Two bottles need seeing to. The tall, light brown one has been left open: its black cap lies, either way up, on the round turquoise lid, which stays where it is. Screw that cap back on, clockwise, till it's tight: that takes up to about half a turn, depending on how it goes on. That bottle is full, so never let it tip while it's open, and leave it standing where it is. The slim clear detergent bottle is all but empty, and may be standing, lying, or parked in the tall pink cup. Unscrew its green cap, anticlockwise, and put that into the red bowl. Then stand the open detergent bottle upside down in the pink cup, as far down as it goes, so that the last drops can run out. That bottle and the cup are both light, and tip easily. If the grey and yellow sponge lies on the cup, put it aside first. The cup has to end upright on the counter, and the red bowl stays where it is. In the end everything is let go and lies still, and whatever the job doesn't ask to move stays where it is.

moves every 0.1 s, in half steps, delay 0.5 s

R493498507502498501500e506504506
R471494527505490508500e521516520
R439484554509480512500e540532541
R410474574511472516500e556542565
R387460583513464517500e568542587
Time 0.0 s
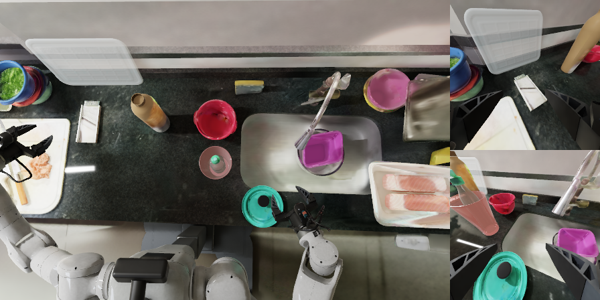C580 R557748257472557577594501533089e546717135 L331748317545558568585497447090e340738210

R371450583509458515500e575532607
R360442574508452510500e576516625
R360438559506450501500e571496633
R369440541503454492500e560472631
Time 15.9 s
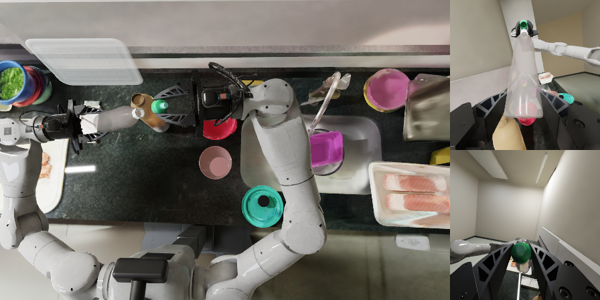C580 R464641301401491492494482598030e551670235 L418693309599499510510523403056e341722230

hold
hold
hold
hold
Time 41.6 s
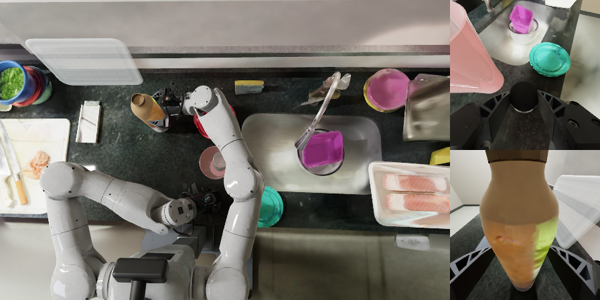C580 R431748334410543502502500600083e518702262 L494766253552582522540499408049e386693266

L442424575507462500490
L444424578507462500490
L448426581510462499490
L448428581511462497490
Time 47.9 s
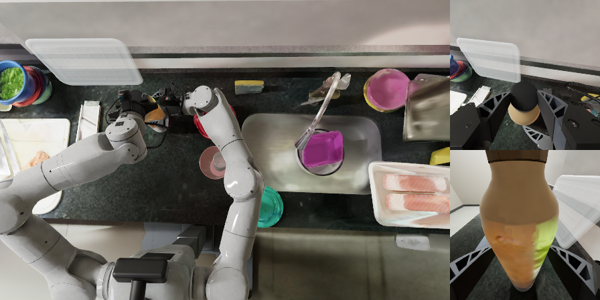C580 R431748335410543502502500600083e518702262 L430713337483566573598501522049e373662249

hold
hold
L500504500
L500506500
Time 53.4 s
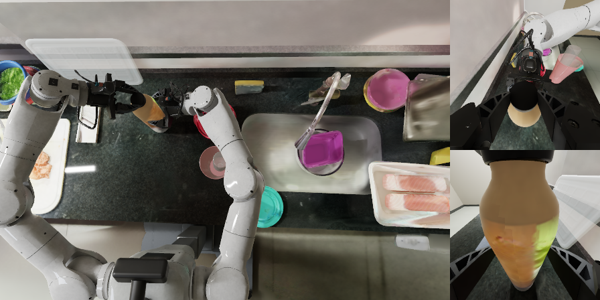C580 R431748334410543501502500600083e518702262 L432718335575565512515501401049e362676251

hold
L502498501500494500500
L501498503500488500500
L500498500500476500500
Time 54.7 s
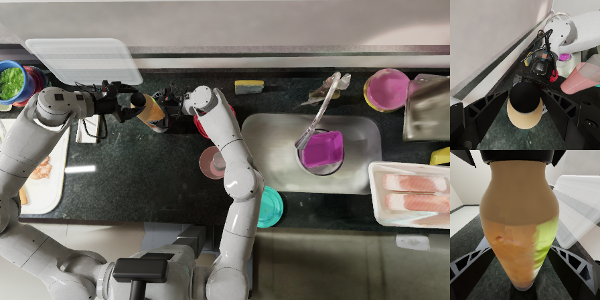C580 R431748334410543501502500600083e518702262 L432719337566566536547501412071e352676242

L501500494500464500500
L500500496502464501500
L500502496501466503500
L504502493499466502500
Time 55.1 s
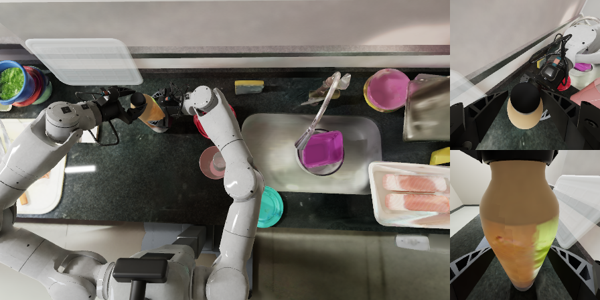C580 R431748334410543501502500600083e518702262 L432719337554565553570501428071e349676239

L503500495499464502500
L504500493500466504500
L506500494500466504500
L505502496501466503500
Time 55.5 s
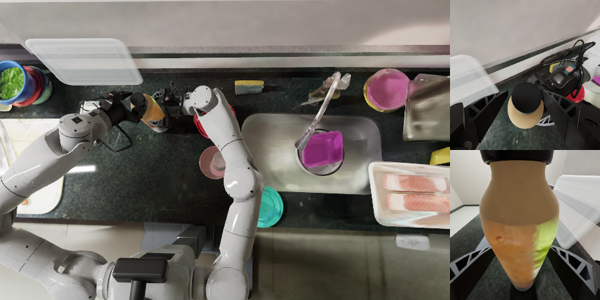C580 R431748334410543501502500600083e518702262 L431719338537565566587500451071e349675238

L505502496499466502500
L503502495498464503500
L502502497500466504500
L503504495501468503500
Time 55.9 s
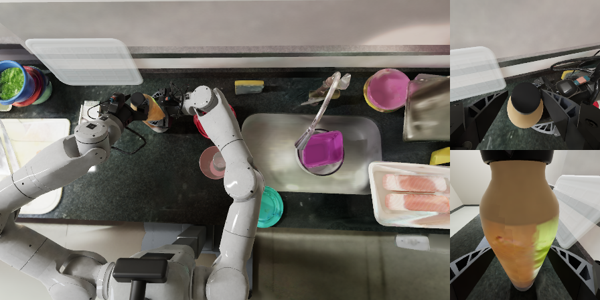C580 R431748334410543501502500600083e518702262 L430719338518565573597500477071e355671242

L502504497499474502500
L505504496498484503500
L502502497499492502464
L500504496499498502464
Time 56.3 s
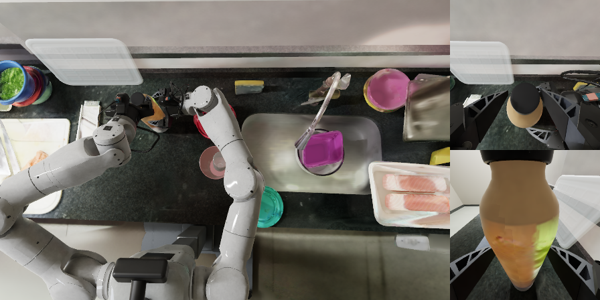C580 R431748334410543501502500600083e518702262 L429718338497565576600500504071e364667247

L498504496499500502476
L500504496499500502487
L500504496499500502487
L500504496499500502487
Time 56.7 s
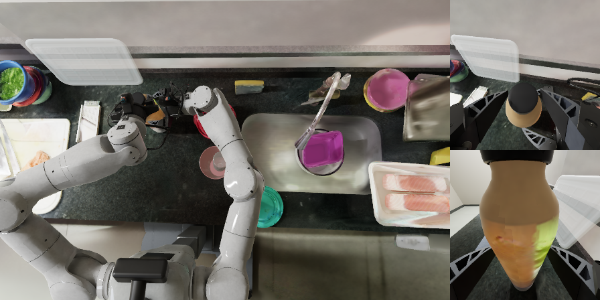C580 R431748334410543501502500600083e518702262 L430718338485565574598500520065e371665250

L499502497
L501502498
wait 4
L501502498498508499490
L503502499498514499490
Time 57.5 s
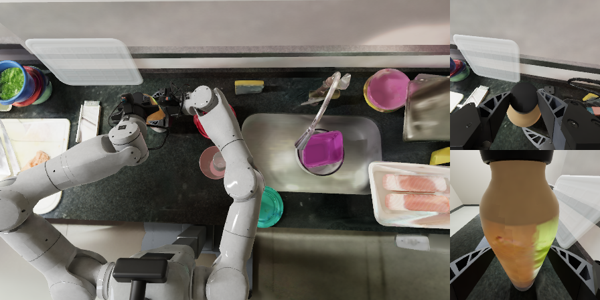C580 R431748334410543502502500600083e518702262 L430718338484565574598501521049e371665250

L503502499500524500490
L503502499500534500490
L502504497498536499490
L500504496499536497490
L500504496499538497490
L500504496498538499490
L500504496498536499490
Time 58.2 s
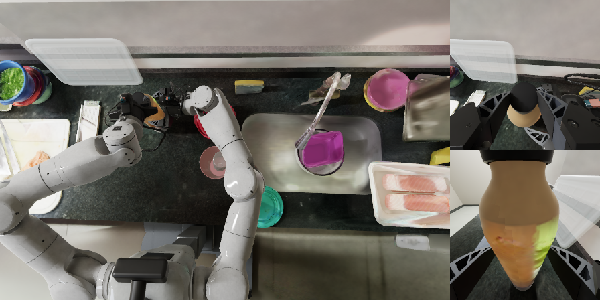C580 R431748335410543502502500600083e518702262 L430718338493565575600502508049e367666248

L500504496498536499490
L499504497498538499490
L499504497498538499490
L499504497498536499490
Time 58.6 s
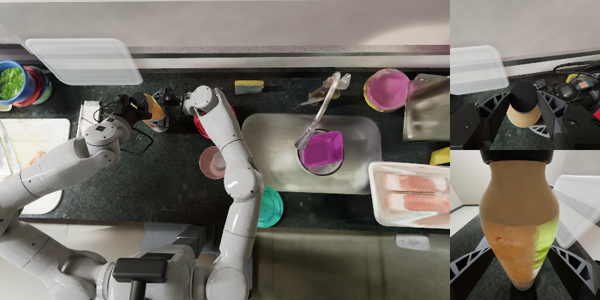C580 R431748335410543502502500600083e518702262 L431718338514565575598502480049e357670243

L500500500500500500490
L500500500500500500490
L504500498501510503490
hold
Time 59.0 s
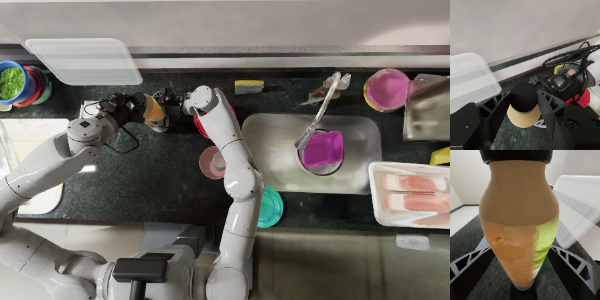C580 R431748335410543502502500600083e518702262 L432718337534565568589502454049e351674239

hold
hold
R499500497500500500514 L500500500500500500521
R499500497500500500508 L500500500500500500521
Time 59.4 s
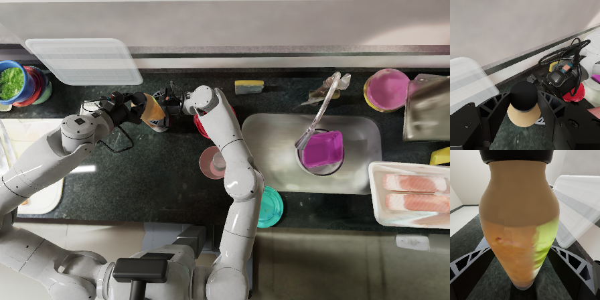C580 R431748335410543502502500600083e518702262 L432718337539565565584503446049e349675239

R499500497500500500506 L499500502501500498516
R503500502
R503500502 L496498502
hold
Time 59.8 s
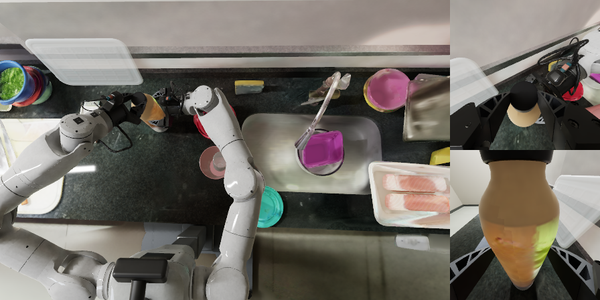C580 R431748335410543502502500600083e518702262 L432718337540565564584502445049e349675238

hold
R506496501 L497490498
R512492500 L496484495
R523482500 L493466489
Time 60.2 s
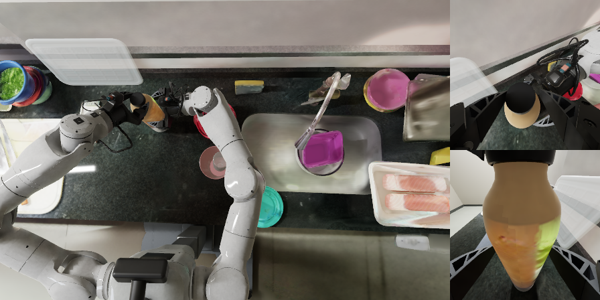C580 R431748334410543502502500600089e519701262 L432719337541565564583502445069e349676238

R532474498 L492454486
R538470500 L491442485
R539470498 L489440484
R538470500 L488440485e500472477
R537470502 L488442485e500470477
R526478500 L490456489
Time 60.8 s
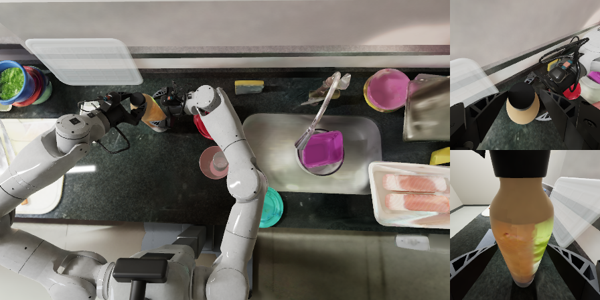C580 R434746334410543502502500600089e521700262 L431715335541566564583502445069e348675237

R517486499 L497470493
R507494497 L499488497
L501492498
hold
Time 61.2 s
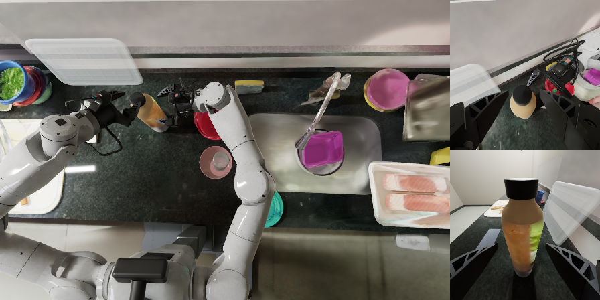C580 R442740334410543502502500600089e526697260 L429705332541565564583502445069e347671233

hold
hold
hold
hold
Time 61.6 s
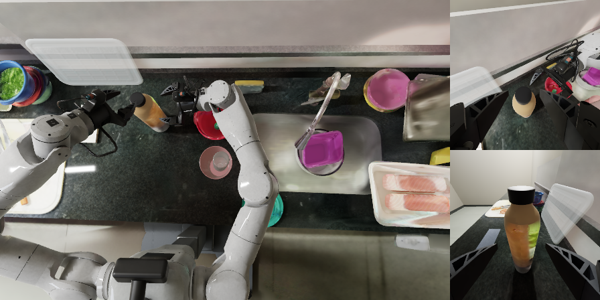C580 R445737334410543502502500600089e528695259 L428700331540565564584502445069e347669231

hold
hold
hold
hold
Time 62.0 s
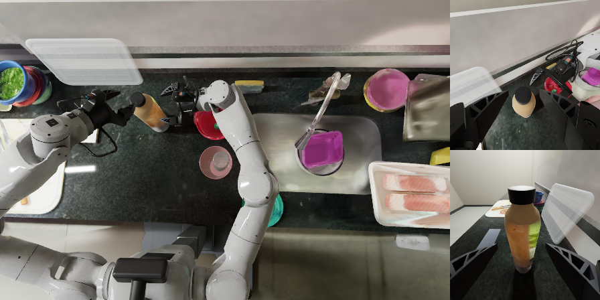C580 R445737334410543502502500600089e528695259 L428700331541565564583502445069e347669231

hold
hold
hold
hold
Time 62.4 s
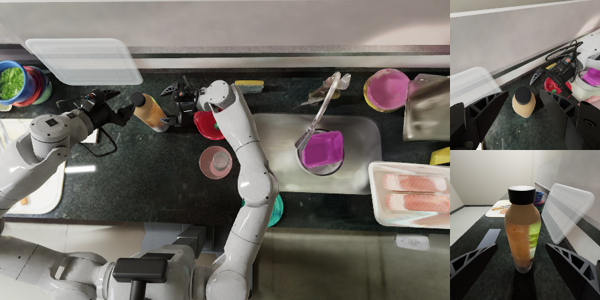C580 R445737334410543502502500600089e528695259 L428700331541565564583502445069e347669231

hold
hold
hold
hold
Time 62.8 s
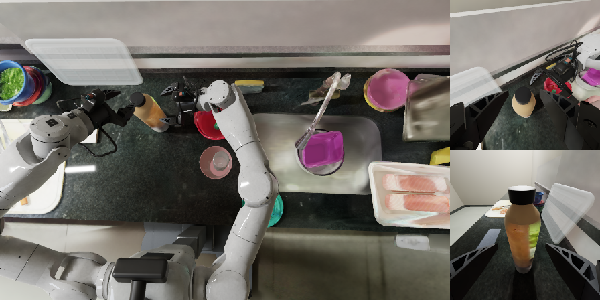C580 R445737334410543502502500600089e528695259 L428700331541565564583502445069e347669231

done
